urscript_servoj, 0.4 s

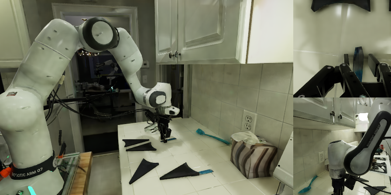R joints 19 33 3 -114 -5 147 22, 554 227 14, -1 -1 -100, -10 99 -1, 38. Camera 282 -526 462, 22 95 -23, 97 -24 -4
servoj([0.3287, 0.5838, 0.0550, -1.9981, -0.0942, 2.5739, 0.3778])
rq_move(146)

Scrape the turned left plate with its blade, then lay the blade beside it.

servoj([0.3293, 0.6015, 0.0524, -1.9802, -0.0936, 2.5838, 0.3863])
rq_move(149)
